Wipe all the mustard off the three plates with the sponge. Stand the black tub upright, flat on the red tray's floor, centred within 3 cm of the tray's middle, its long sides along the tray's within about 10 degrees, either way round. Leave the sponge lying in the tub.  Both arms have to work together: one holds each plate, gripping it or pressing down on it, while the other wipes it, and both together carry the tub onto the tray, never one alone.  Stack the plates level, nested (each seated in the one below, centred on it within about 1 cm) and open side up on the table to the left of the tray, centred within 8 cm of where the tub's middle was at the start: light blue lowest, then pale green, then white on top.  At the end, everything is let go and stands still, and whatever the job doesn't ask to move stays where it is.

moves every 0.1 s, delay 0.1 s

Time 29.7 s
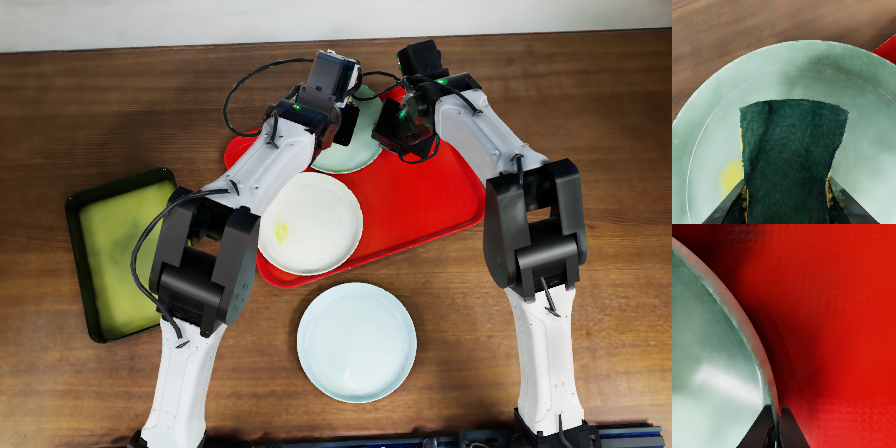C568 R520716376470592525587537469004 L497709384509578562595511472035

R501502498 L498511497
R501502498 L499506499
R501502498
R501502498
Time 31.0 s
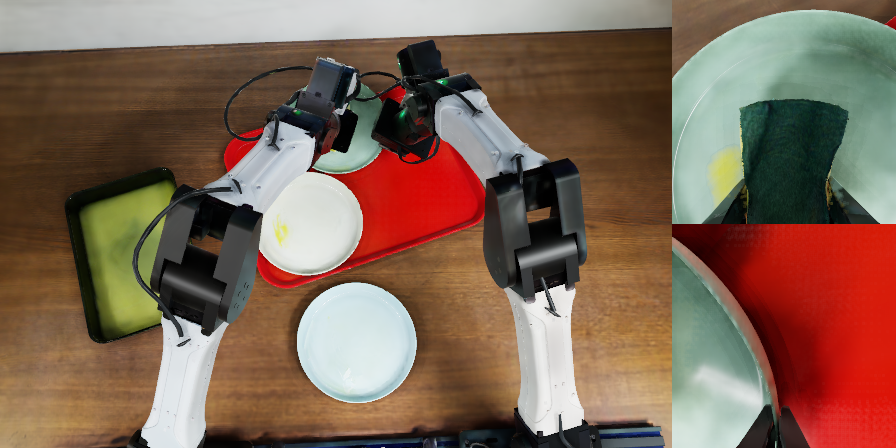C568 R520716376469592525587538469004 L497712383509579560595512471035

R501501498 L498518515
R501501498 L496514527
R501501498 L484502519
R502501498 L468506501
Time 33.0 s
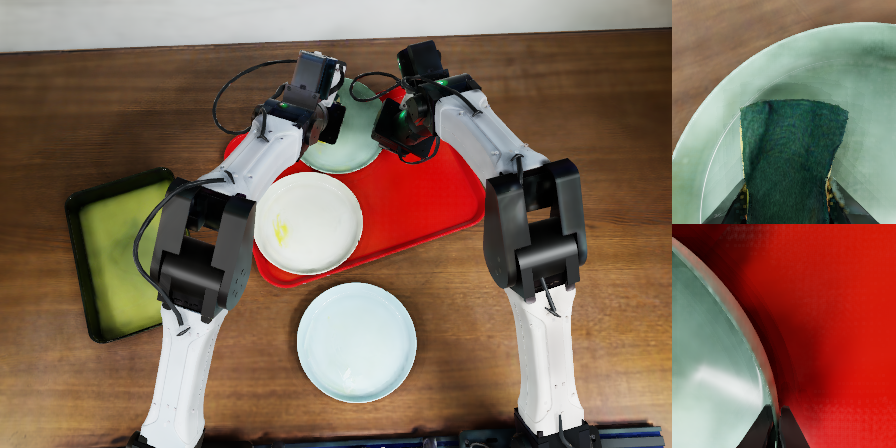C568 R520716376469592526587538469004 L492715390510579560595511470035

L510509500
L490509490
L475509481
L482510467496500501500
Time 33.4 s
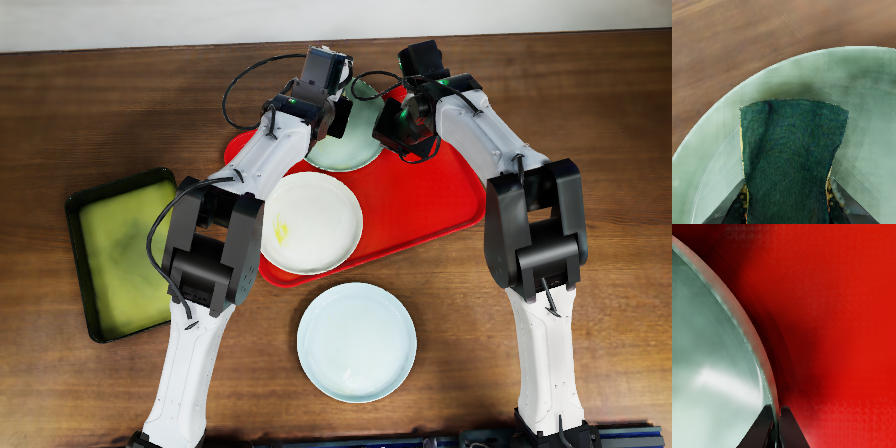C568 R521716376470592526587538468004 L494716392510577563595511471035

L489512460494499502500
L495515465494499503500
L505514471495499503500
L510513474495499503500
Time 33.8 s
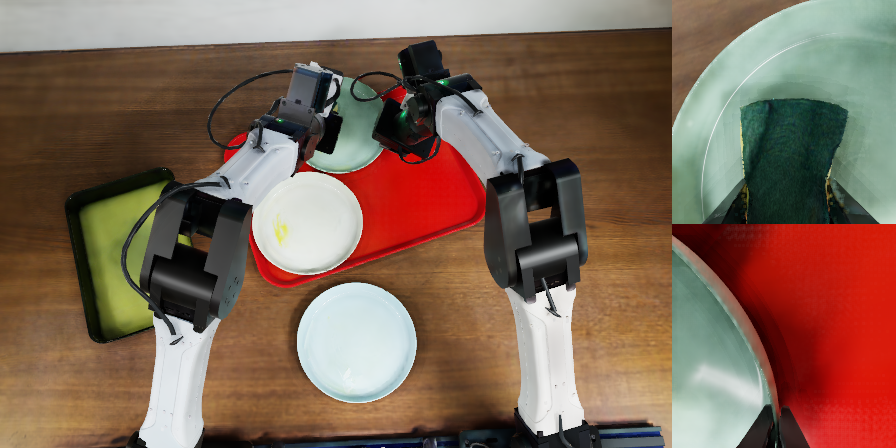C568 R521716376470592526587538469004 L491716385511577563595510471035

L514513474495499502500
L514512476495499502500
L515512477495500501500
L515512478495500500500
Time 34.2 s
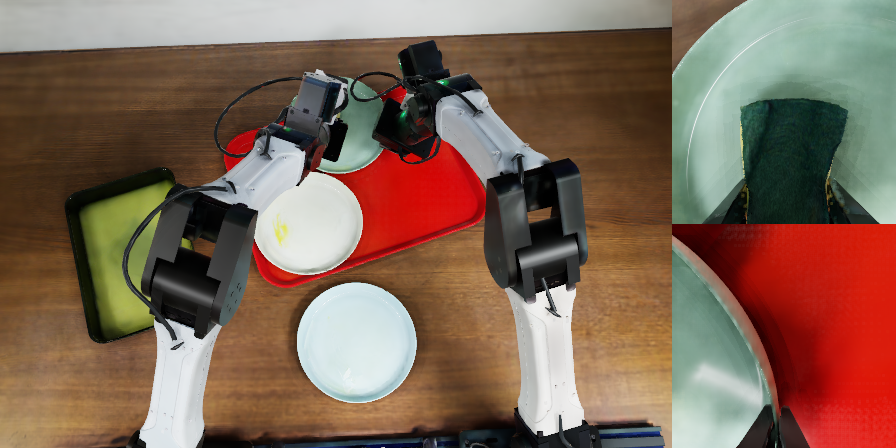C568 R521716376470592526587538469004 L492716382508577564595513472035

L516512478495501500500
L517512478494501500500
L518511478494502499500
L519511478494502499500
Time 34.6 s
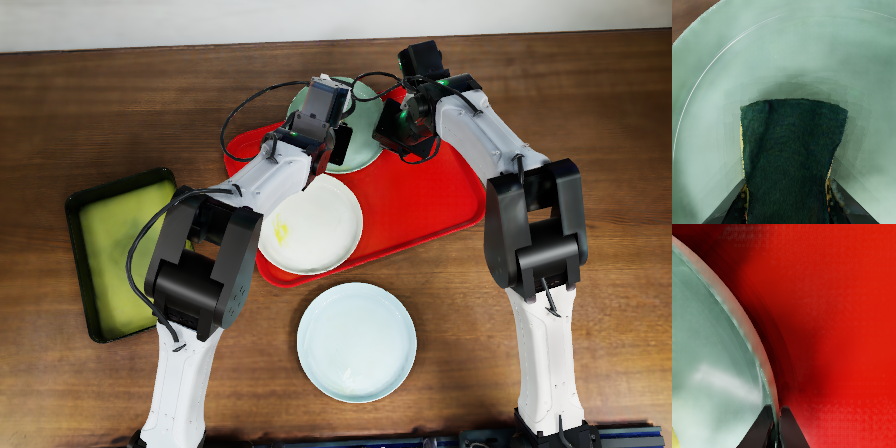C568 R521716376470592526587538469004 L494717381506576564596514474035

L517511479494502499500
L515511480494502499500
L513510481494502499500
L512510482495502499500
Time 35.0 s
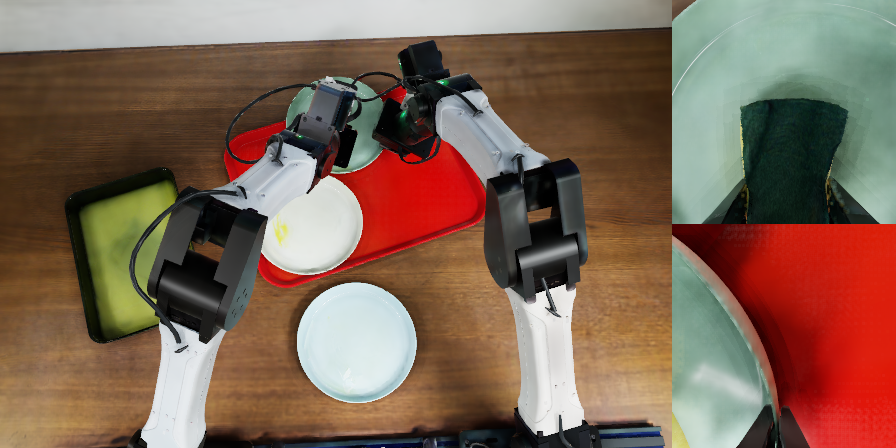C568 R521716376470592526587538469004 L496717380506577564596514474035

L511510483495502499500
L500500500500500500500
L500500500
hold
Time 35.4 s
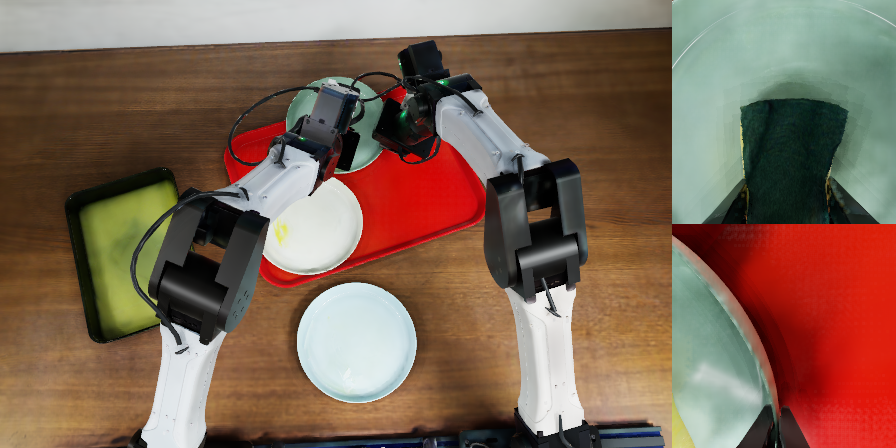C568 R521716376470592526587538469004 L497717379507577563596513474035

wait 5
L502486503503500499500
L504472506506500497500
L503453505504499497500
L503434504503498496500
R499491502502500501498 L496423493502496495500
R498481505504500501498 L491417485505494493500
R498469507507500502498 L482420470505493493500
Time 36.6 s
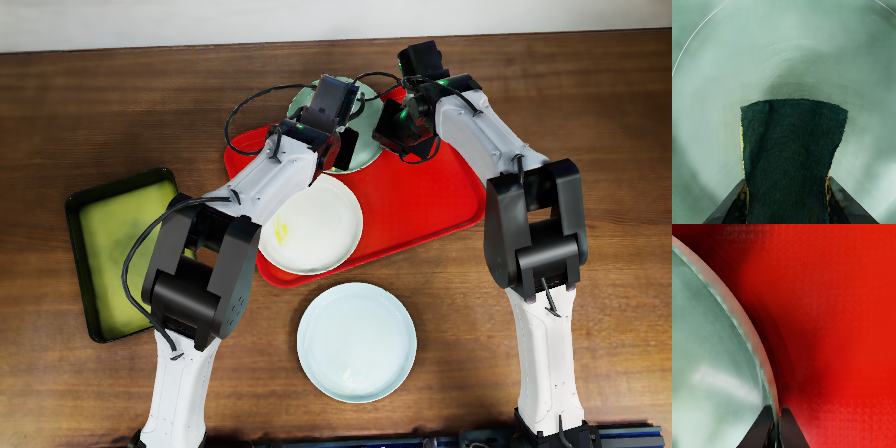C568 R521716376470592525587537469004 L495711373505583556596512474035

R497457510510499503498 L474431457503493493500
R497443506509499504498 L470447448500493495500
R497430502509499505498 L468454447499493495500
R495433486509500507498 L467458451500493495500
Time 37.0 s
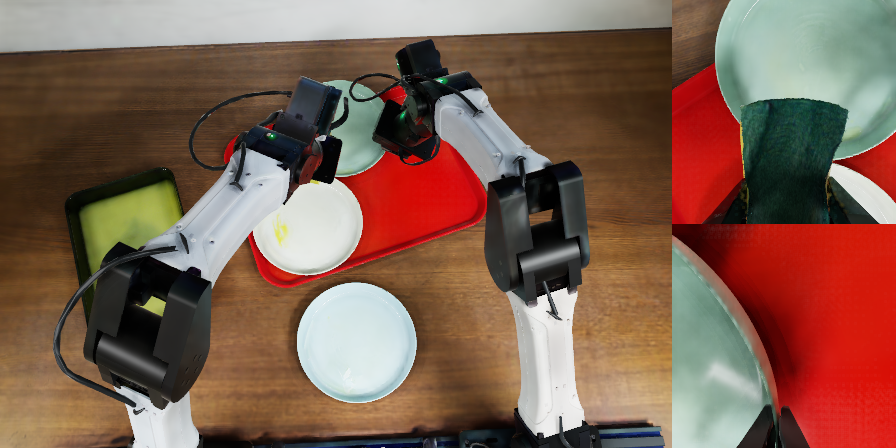C568 R522715374473593524589533468004 L489696359505584553597509478035

R492438471510502509498 L469458455501493495500
R492450449508503510498 L474462463502494495500
R492461439506504510498 L478467469502494495500
R494468434504506510498 L482473477502495496500
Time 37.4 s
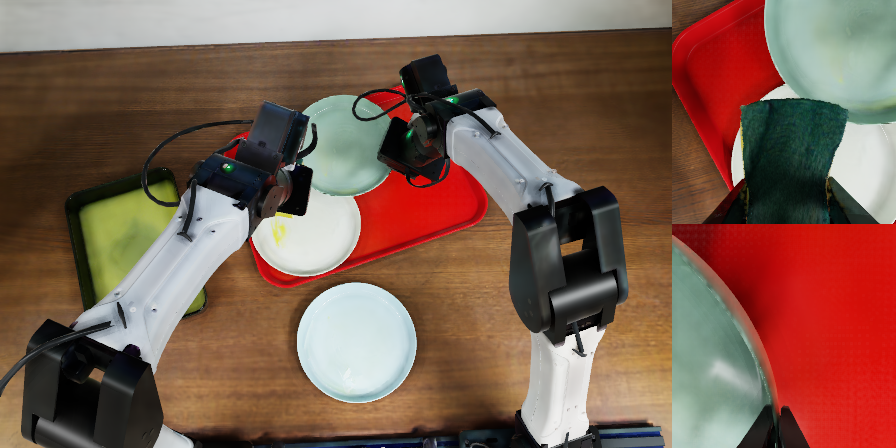C568 R523706356476594523589531466004 L479687339503588547598506483035

R494471435503506510498 L485477482502496497500
R494472436503507510498 L490481492504497497500
R493474437504507510498 L494483498505498497500
R492476437504508511498 L495485501505498498500
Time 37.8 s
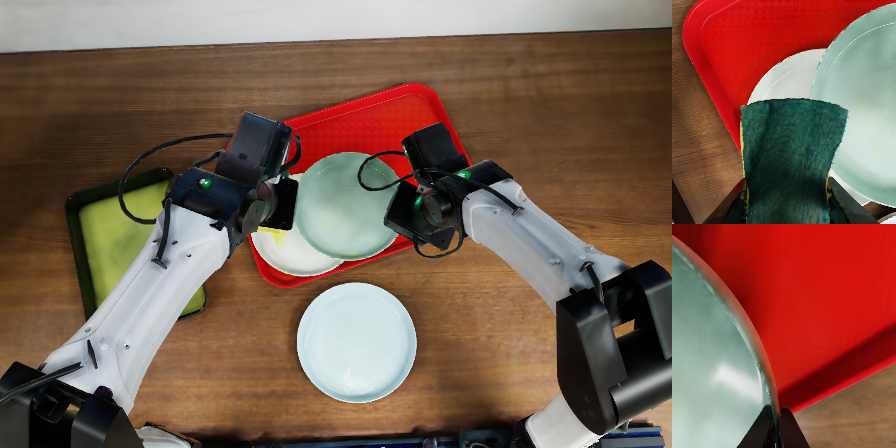C568 R525705328477595520587529461004 L475684333503589545599504485035

R492478436503509511498 L496486502505498498500
R492480437502509511498 L495486502505498498500
R492482437501509510498 L495485502505498498500
R493485442500509510498 L497487503505498499500
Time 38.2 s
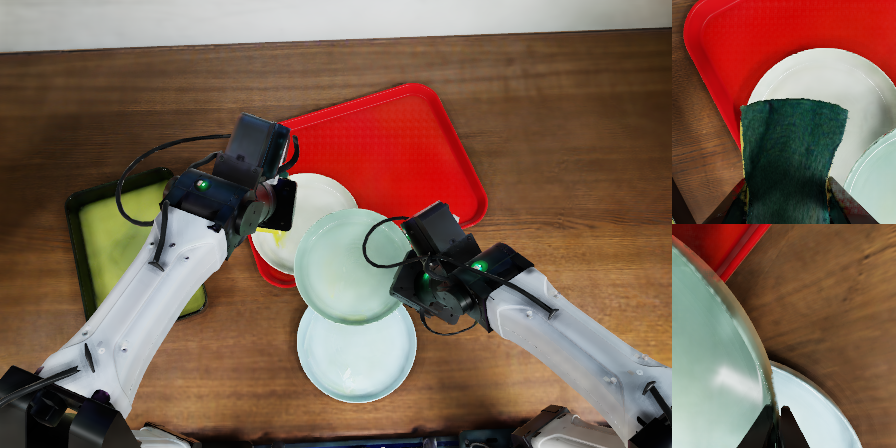C568 R526703305477595520586529457004 L475683333504589545599503485035

R492486448500510510498 L499492503503499499500
R492488460500511510498 L499496503
R491491468500511510498 L500498502
R491500480500510510498 L500498502
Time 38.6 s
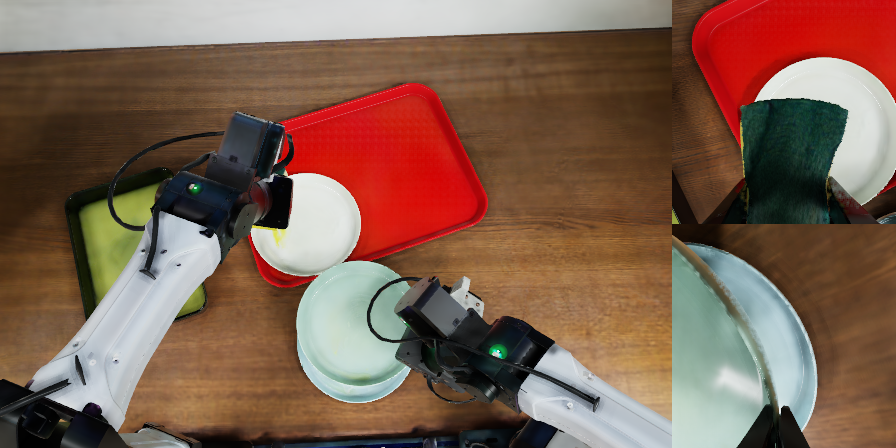C568 R527703282478596519584528454004 L474681333504587548599502487035

R490507487500508510498 L500498501
R489509496500506509498 L500498501
R487507501501504510498 L501498501
R486503504501502510498 L500498501
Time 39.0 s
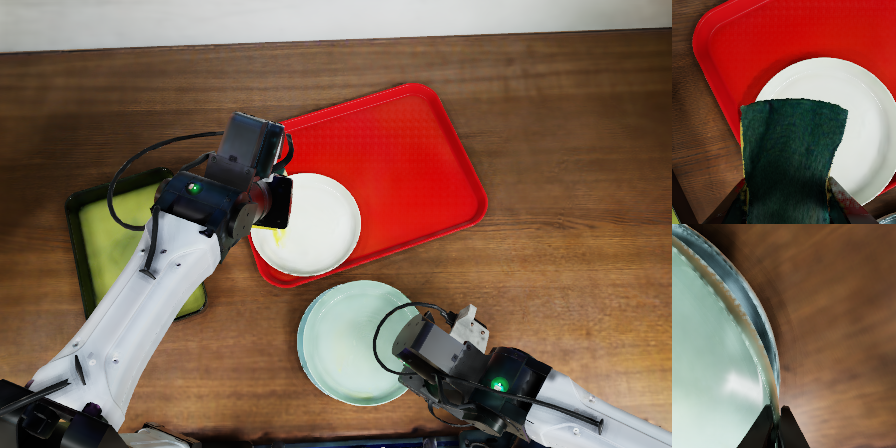C568 R528709276479596520581528449004 L474681333504587548599502487035

R486502503500501509498 L500498501
R486500503500501508498 L501498501
R486499503500501508498 L501498501
R487499502500500508498 L500498501
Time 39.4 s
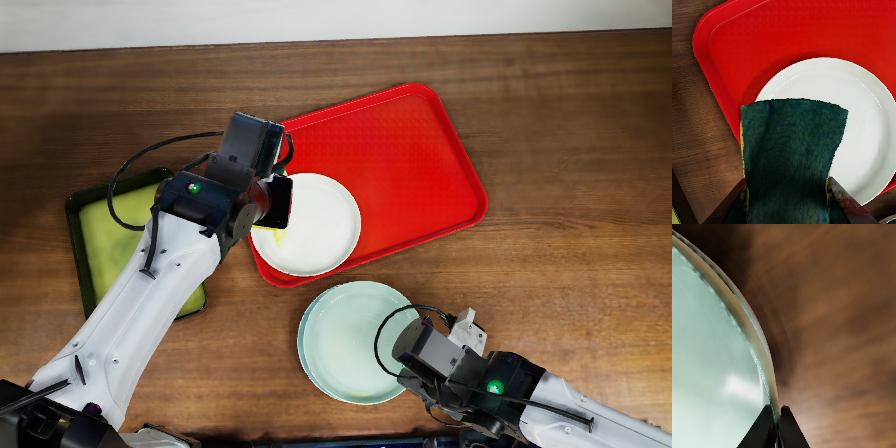C568 R528713276478595521580530448004 L474681333504587548599502487035

R487498502500500508498 L501498501
R488498501499500507498 L501498501
R488498501499500507498 L500498501
R488496502500500507498 L500498501
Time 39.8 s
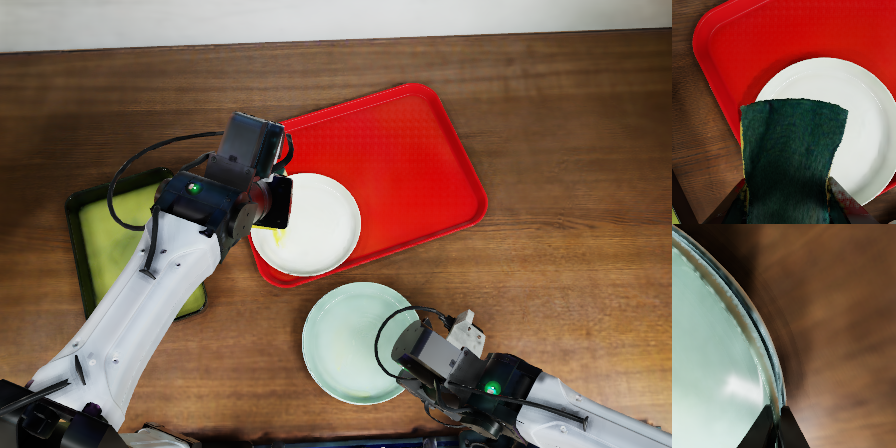C568 R528715276478595521579530447004 L474681333504587548599502487035

R489496501499500507498 L501498501
R489496501499500507498
R489496501499500507498
R490496501499500506498
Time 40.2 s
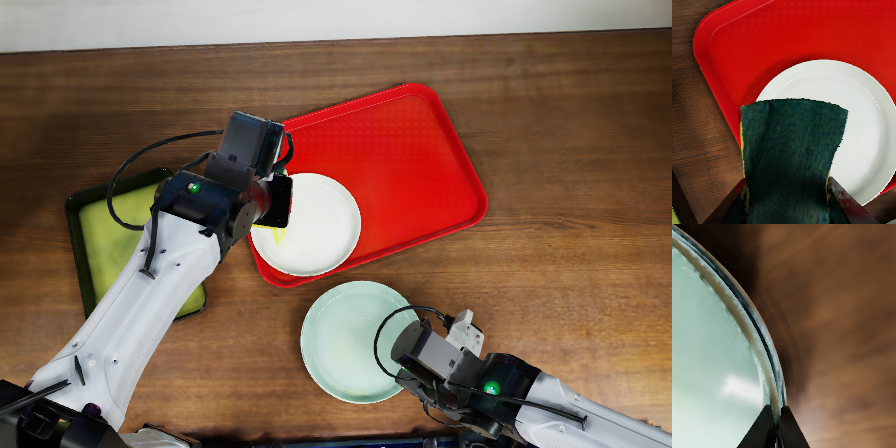C568 R527715277477595522579531448004 L474680333505587549599502487035

R490496500499499506498
R490496500499499506498
R491496500499500506498
R491496500498500506498
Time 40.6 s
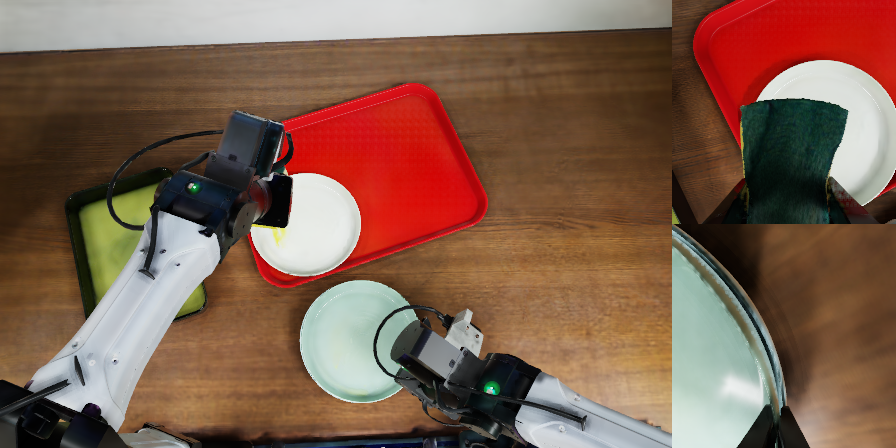C568 R527715277476594522579532448004 L474680333505587549599502487035

R492496499498499505498
R493496499498499504498
R495496500499500503498
R496496500
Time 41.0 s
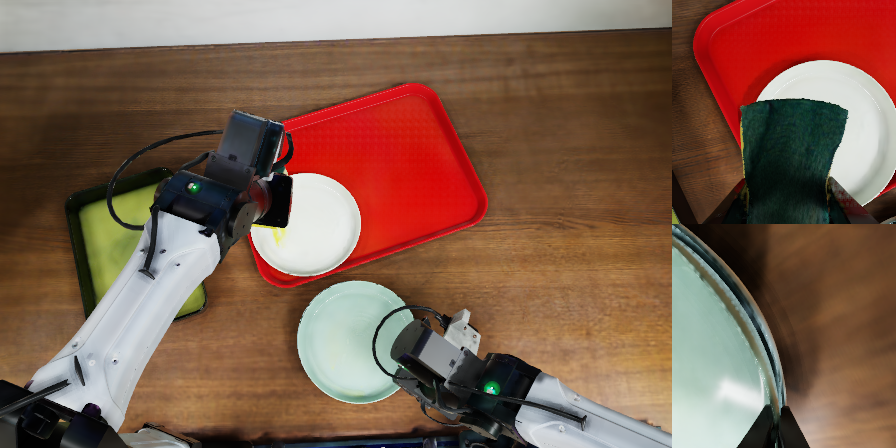C568 R526715277474594521578534448004 L474680333505587549599502487035

R497497501
R497497502
R498497502
R498497502
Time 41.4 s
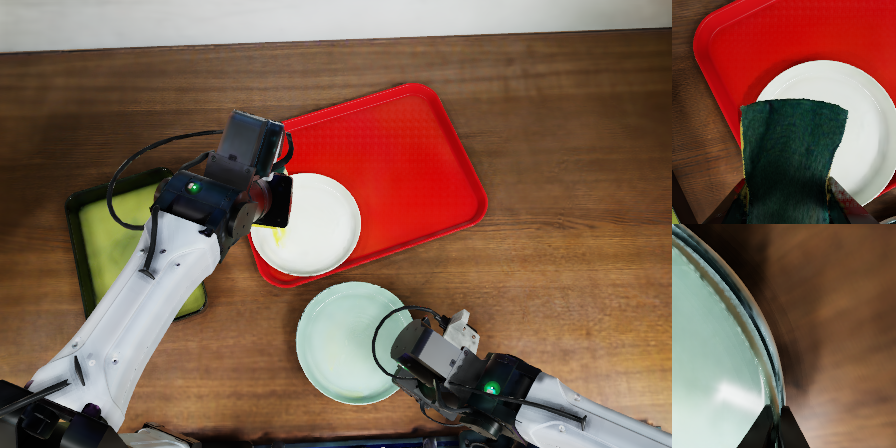C568 R525715276473594520578534448004 L474680333505587549599502487035

R498497502
R499497502
R499497502
R499498502
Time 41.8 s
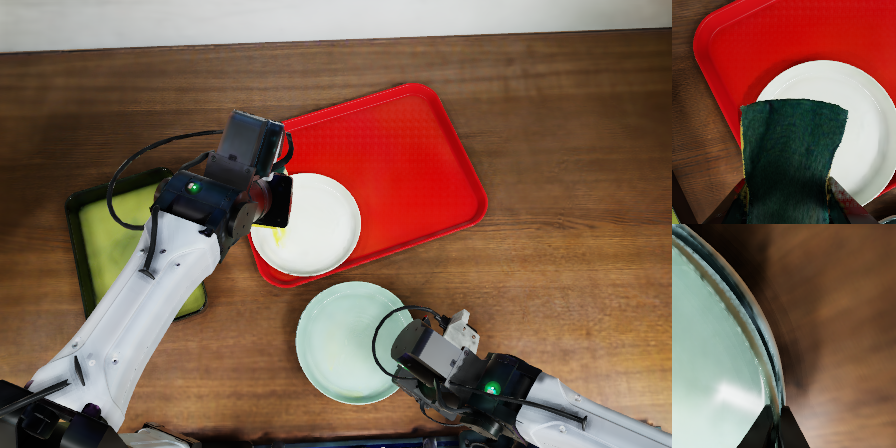C568 R525714276472594520578534447004 L474680333505587549599502487035

R499498502
R499498502
R499498501
R499498501
hold
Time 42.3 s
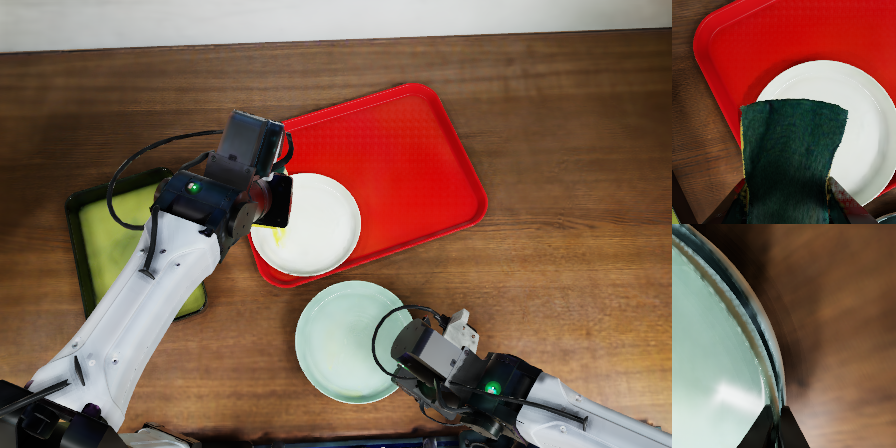C568 R525714276472594521578535448004 L474680333505587549599502487035

hold
R499499500500500500529
R500500500500500500529
R501501500500500500517
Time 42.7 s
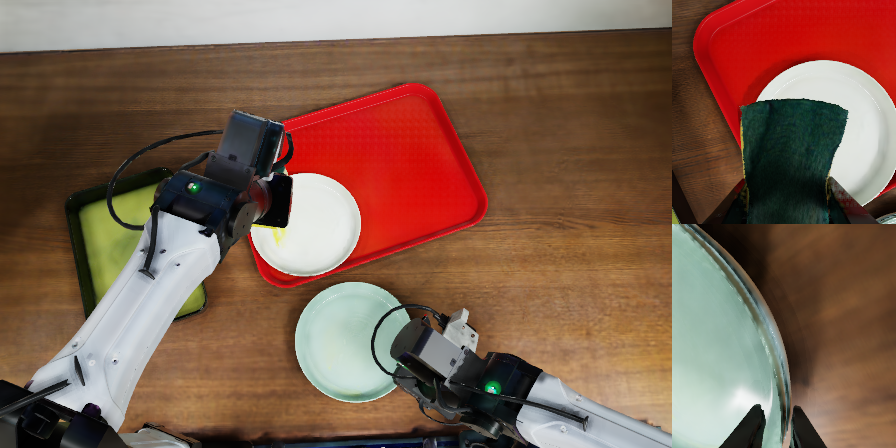C568 R525713277471593521577535448022 L474680333505587549599502487035

R502502499
R502502499
R502502499
R502493499502499503500
R502484499504499506500
R503472498507499510500
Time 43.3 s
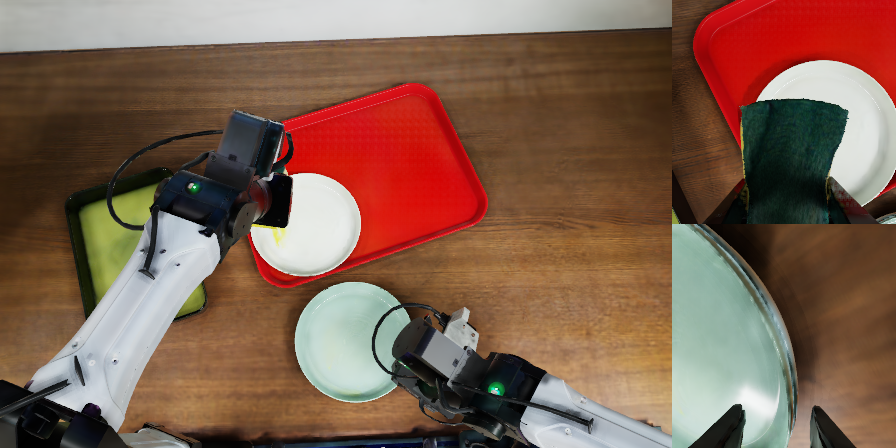C568 R524711277469592523576539448031 L474680333505587549599502487035

R503465497508499512500
R499465510505497507500
R495467524502495501500
R489482545499489495500
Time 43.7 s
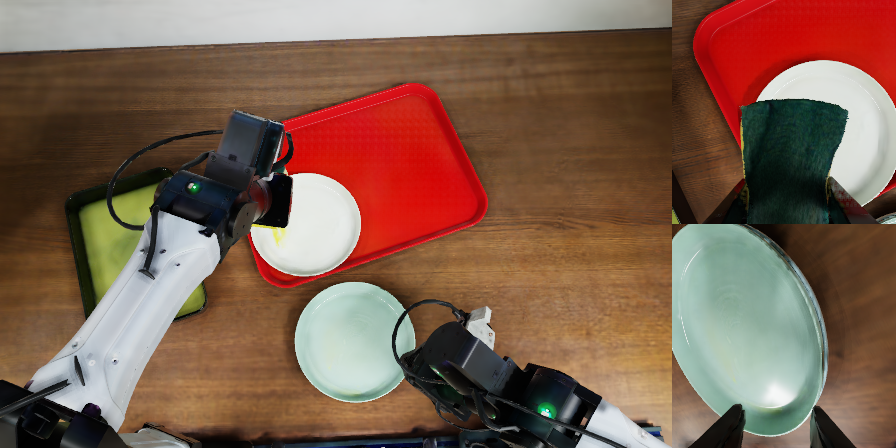C568 R526700279459586530570551450031 L474680333505587549599502487035

R486498557497484491500
R482507566496479490500
R479507568496476491500
R479503568498476493500
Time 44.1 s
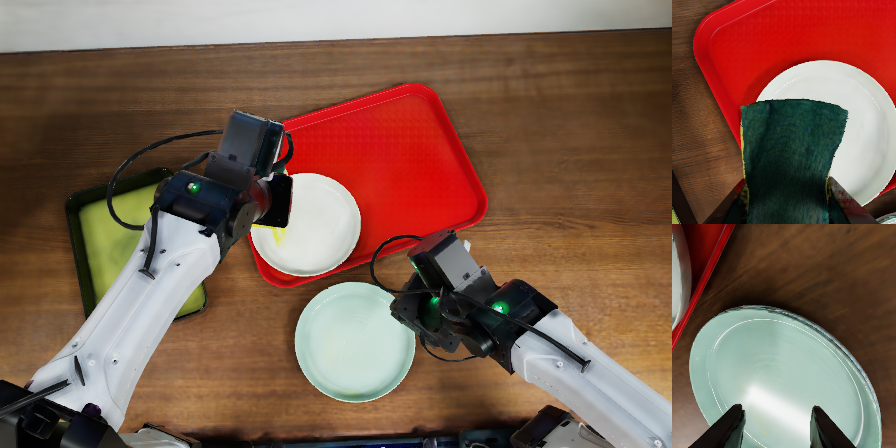C568 R522699300468592521578539451031 L474680333505587549599502487035

R481503564499478494500
R485505553499481494500
R487506546499483495500
R490505535499486496500
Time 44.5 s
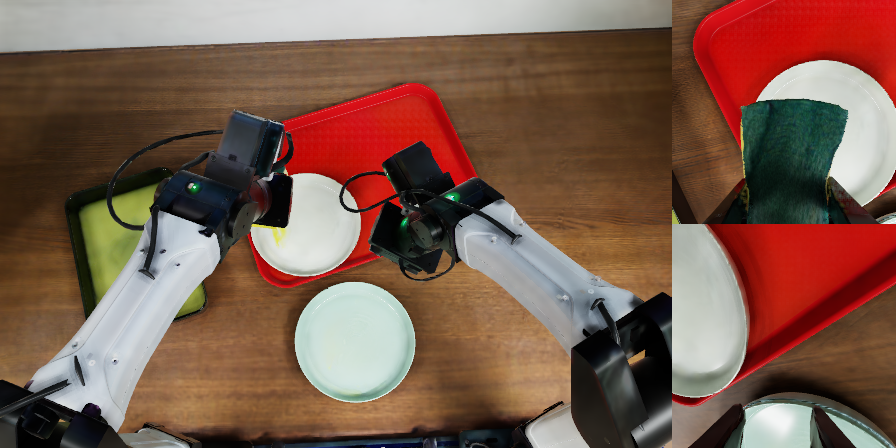C568 R517700322472595513588531464031 L474680333505587549599502487035

R493505527499489497500
R495505514499492498500
R497505506499495499500
R499505500498497499500
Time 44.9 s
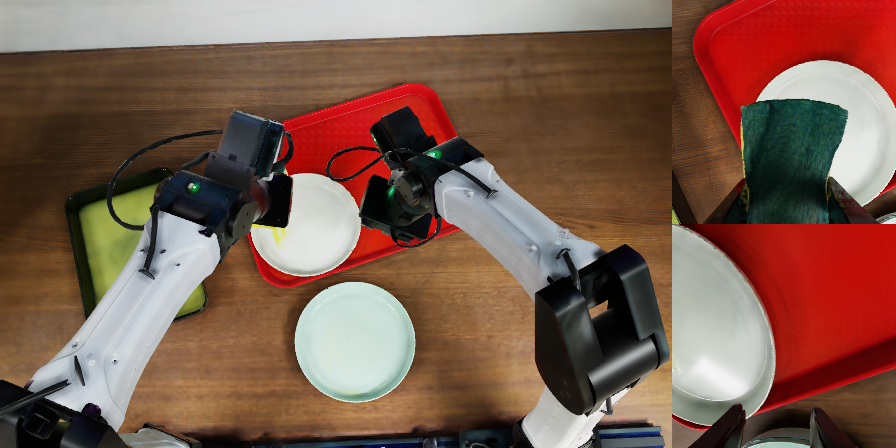C568 R514701331474596510592528472031 L474680333505587549599502487035

R499505499498498499500
R499505499
R499505499
R500504499
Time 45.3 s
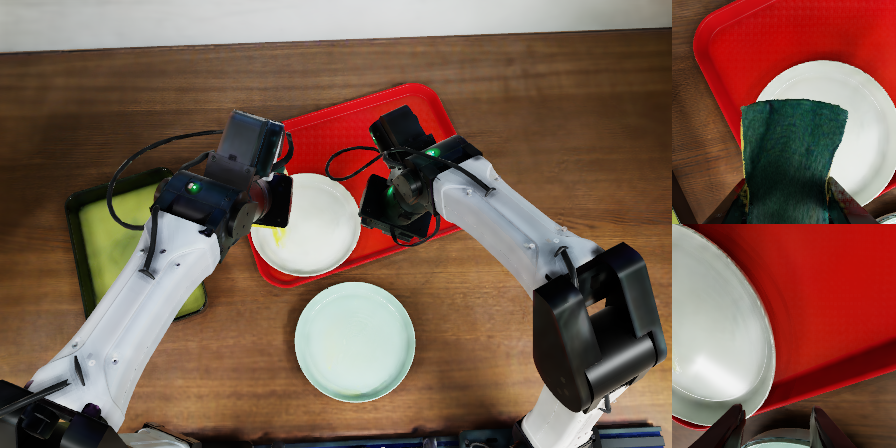C568 R514701331474596510592528473031 L474680333505587549599502487035

R499502499
hold
hold
hold
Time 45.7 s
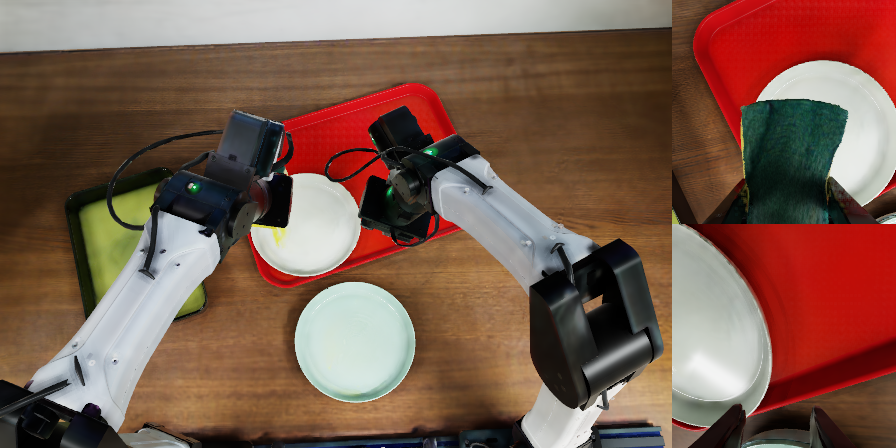C568 R514702330474596508593527474031 L474680333505587549599502487035

R495510500 L502510502
R490519500 L505520503
R487528501 L507532503
R487534496 L506546497495500502500
R491535492 L506552496494500503500
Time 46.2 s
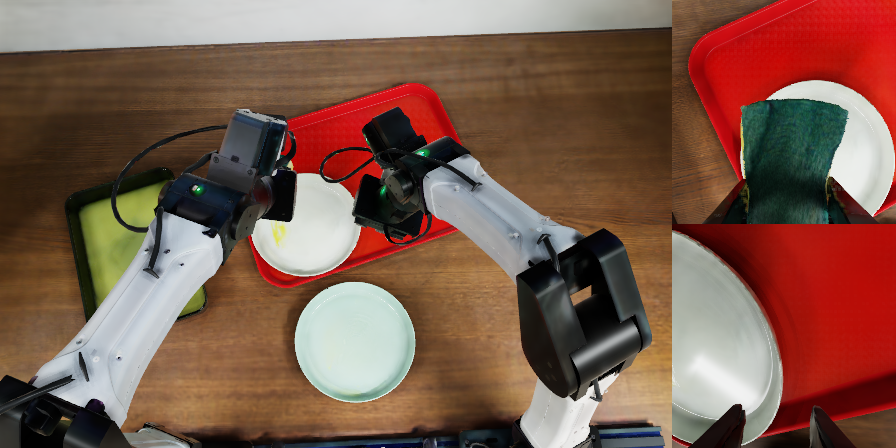C568 R511706333473596511592529475031 L476681337507584554599500487035

R494534490497501498500 L505551495494499504500
R497527492497501498500 L505550496494499504500
R498523492498501498500 L504550496495499504500
R500517492498501498500 L502548495495499504500
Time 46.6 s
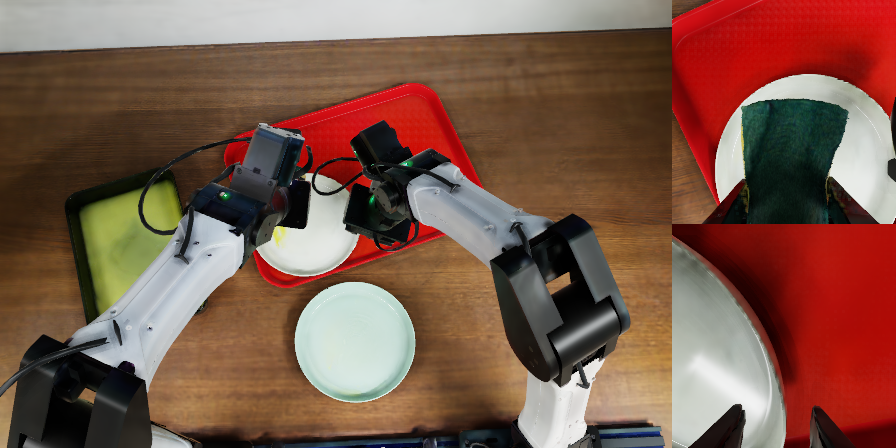C568 R509713333473596510593529476031 L480691338507585553599500487035

R501512491498501498500 L501547493495499504500
R502510491498501498500 L501543494495499504500
R502509491 L501541493495499504500
R502509491 L498532492495499504500
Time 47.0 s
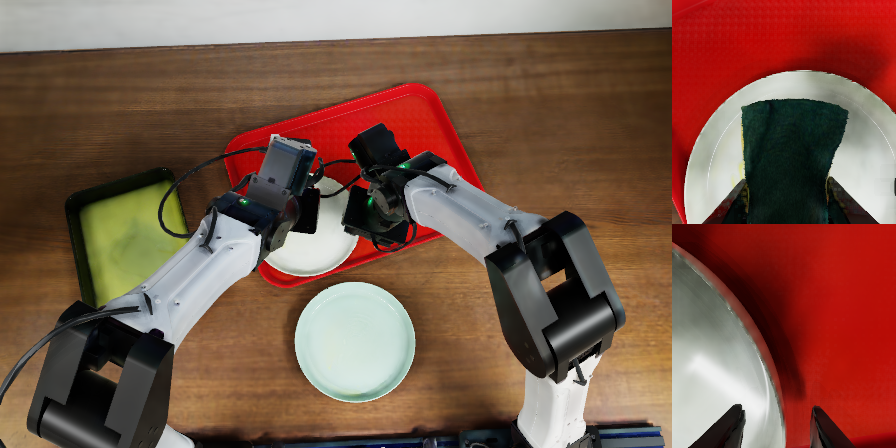C568 R508715334473596510593529476031 L483702340507585553599500487035

R502509491498502498500 L495524490495499504500
R501507494 L494518491496499504500
R501504497 L494517491496499504500
R501502499 L494517491496499504500
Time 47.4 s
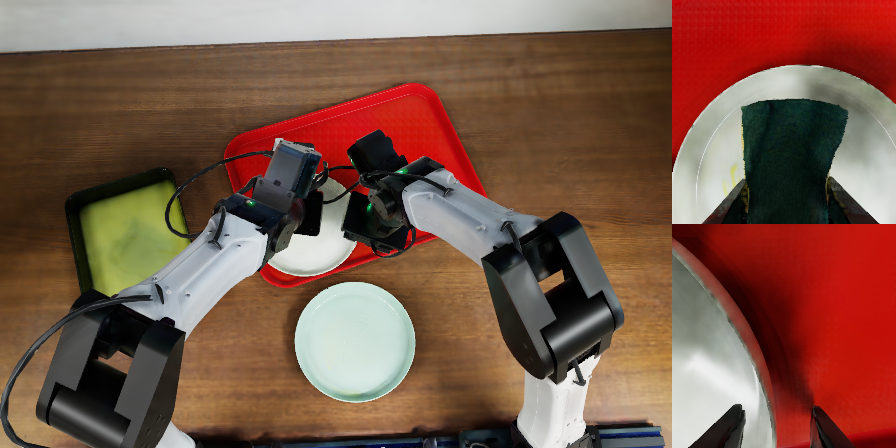C568 R508717331473596508593528474031 L483705340507585552599500487035

R502501500 L495517491496499503500
L495515492497500503500
L497509495
L499504498
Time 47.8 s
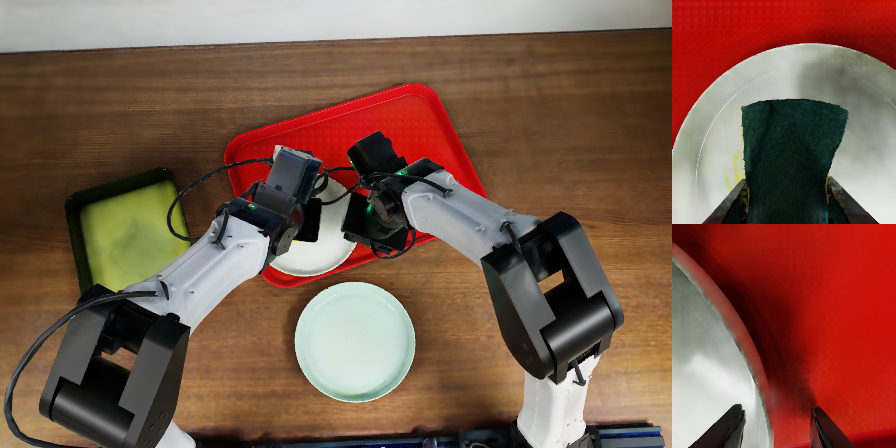C568 R508718331474596508592527473031 L482708339505587549599502488035

hold
hold
hold
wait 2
R500500500500499500469 L500507500
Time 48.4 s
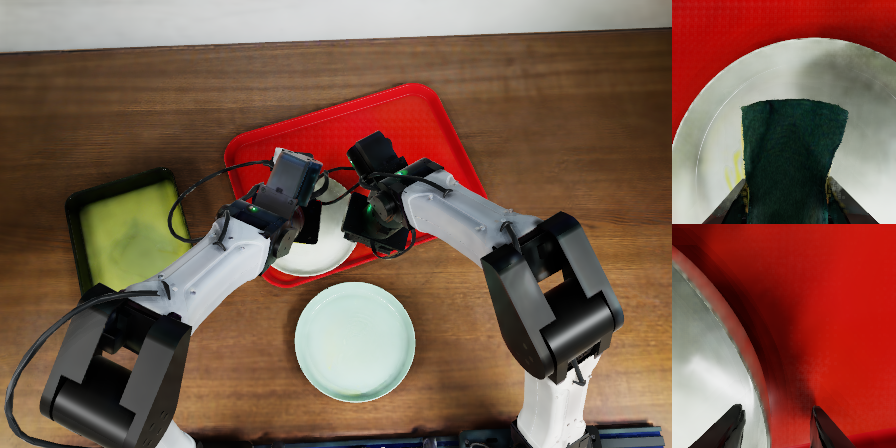C568 R508718331474596508593527473031 L482709338504587549599503488035

R500500500500499500469 L500513500
R500500500500500500491 L499517499
R501502499 L499518498
R501502499 L500510499
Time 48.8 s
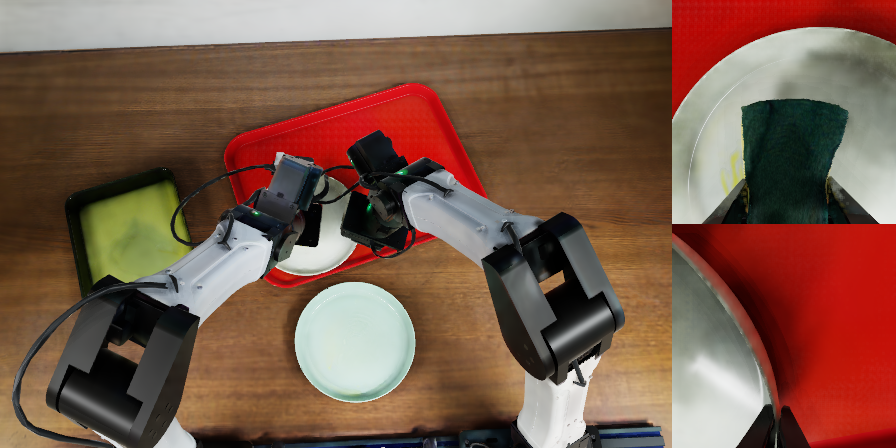C568 R508717332473596509592528473004 L482713338504587550599502488035

R501502499 L500504499
R501502499
R501502499
R501502499
R501502499
R501502499
R501502499
R501502499
R501502499
R501502499
R501502499
hold
R501502499
R501502499
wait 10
L502508499
L504518499
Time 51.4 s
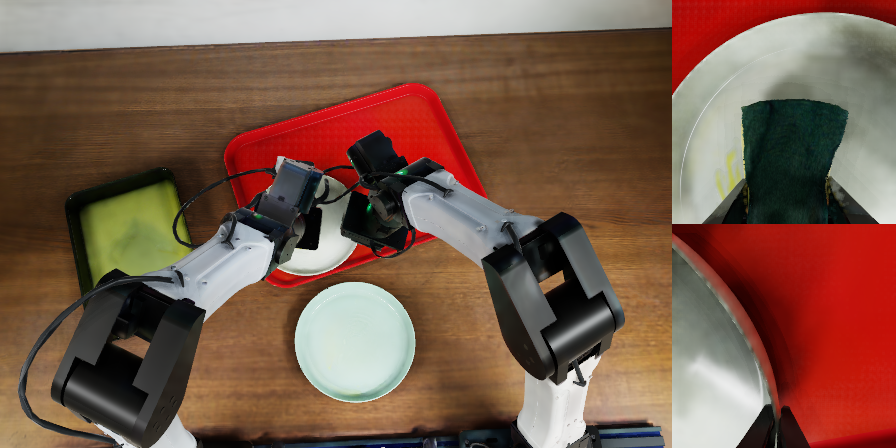C568 R508717332473596509592528473004 L482715338504587549599503487035

L500521509
L491525516495499502500
L480517506496499502500
L469509495
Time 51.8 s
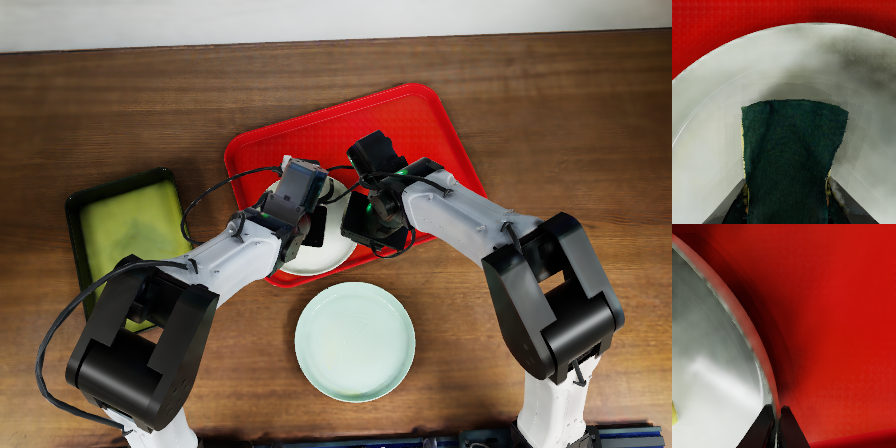C568 R508717332473596508592528473004 L484719342505586551599502487035

L477511474
L488511462496500502500
L505511464496500502500
L515512468496499501500
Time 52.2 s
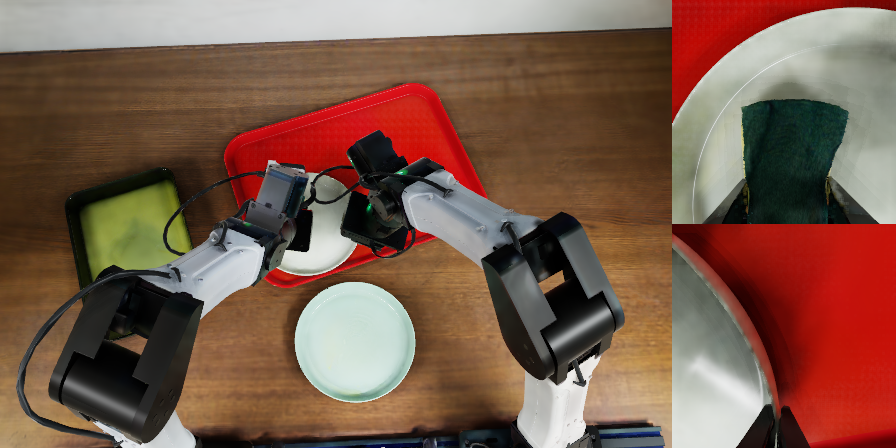C568 R508717332473596508592528473004 L479719338505585552599502487035

L519512473496498501500
L519512474496498500500
L498512488495498500500
L477513501495498500500
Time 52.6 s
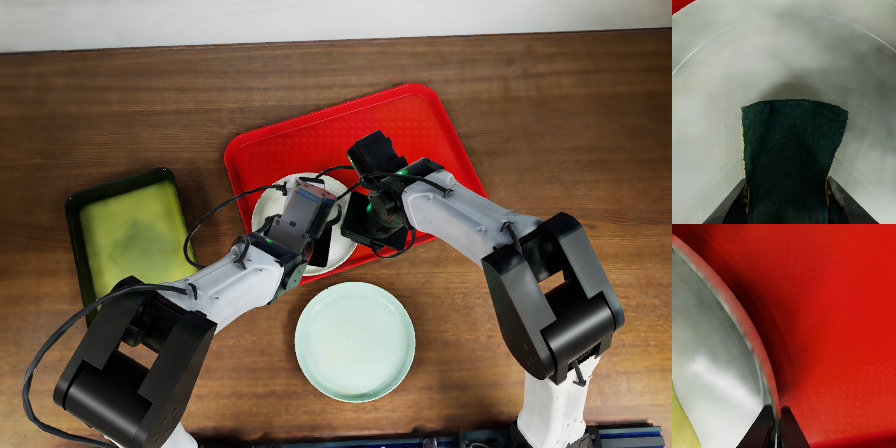C568 R508717332473596508592528473004 L486719333505585553599504486035

L469513507495498500500
L468513512496498502500
L471514514495499503500
L484514520496500503500
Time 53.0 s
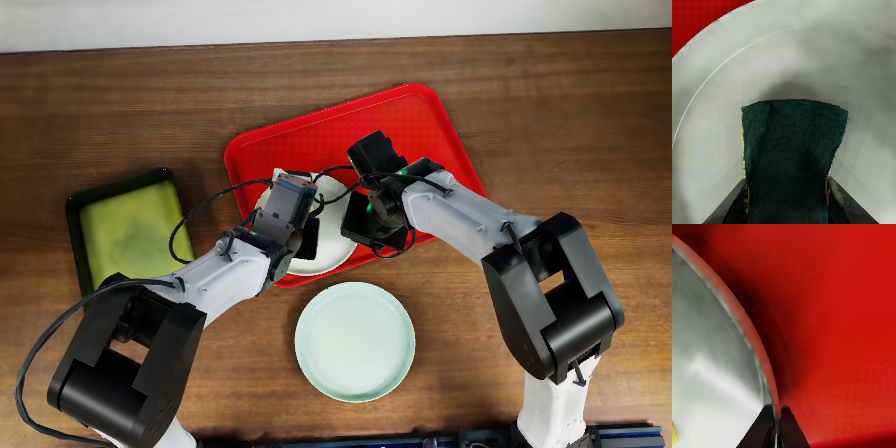C568 R508717332473596508592528473004 L481719337506585552599501487035

L494513525496500502500
L509513519496500502500
L519513513496499501500
L503513496496499501500
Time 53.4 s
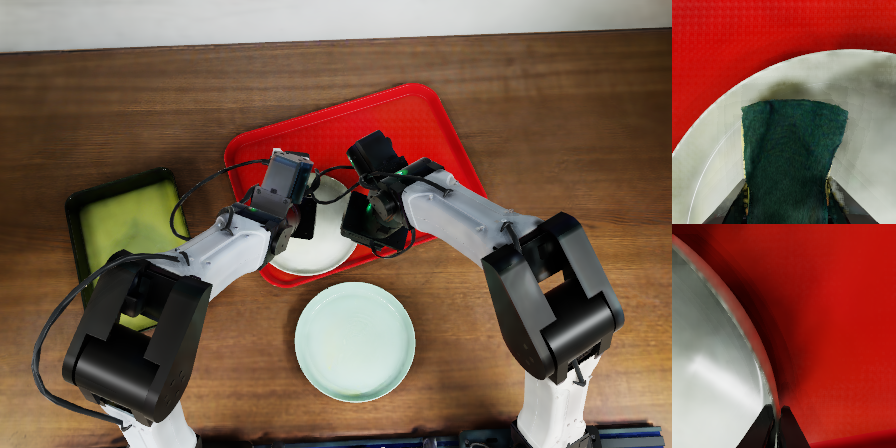C568 R508717332473596509592528473004 L481719345505585552599503487035

L486512484497499500500
L477512476496499499500
L483512465495500500500
L491514460494500501500
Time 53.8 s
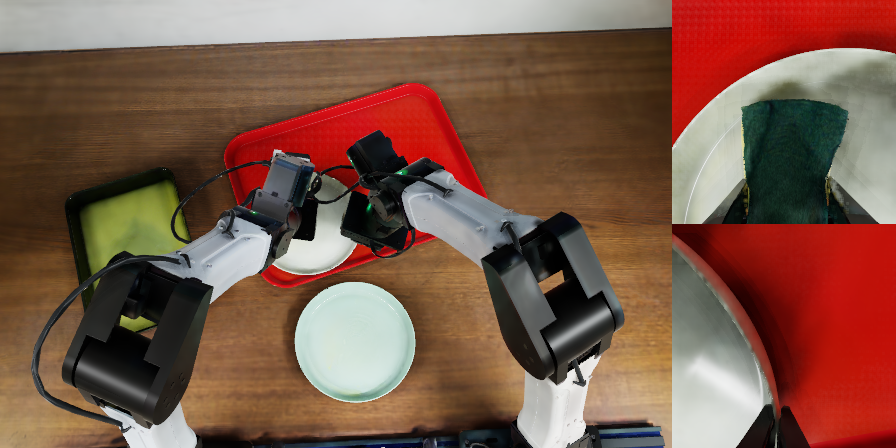C568 R508717332473596509592528473004 L481718344505584554599502487035

L496514467494500501500
L504514472494499501500
L508514476495499501500
L511514476495499501500
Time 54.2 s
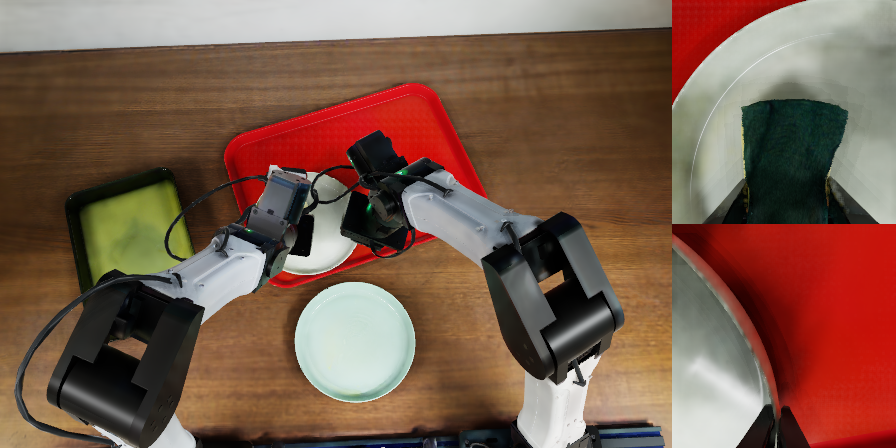C568 R508717332473596509592528473004 L479719337504584553599503487035

L510514477494499500500
L508514478494499499500
L507514479494499499500
L506515480494499499500
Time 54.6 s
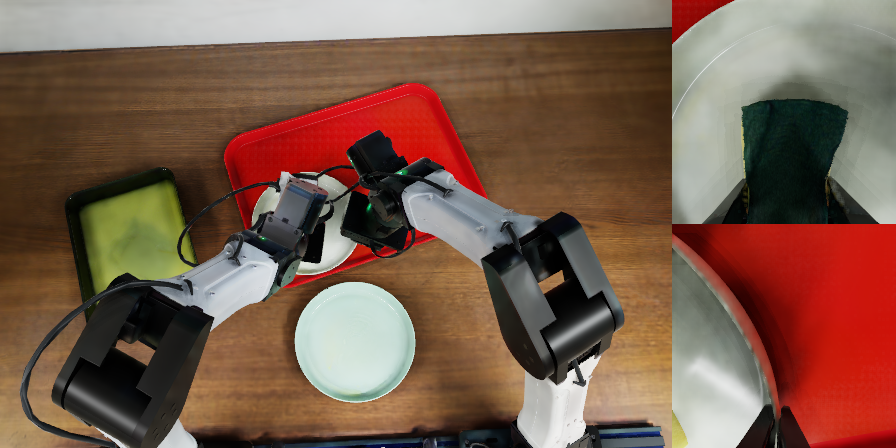C568 R508717332473596509592528473004 L483719335503584554599504487035

L507514480494499499500
L507515480493500499500
L505515481493500499500
L502515482493500499500
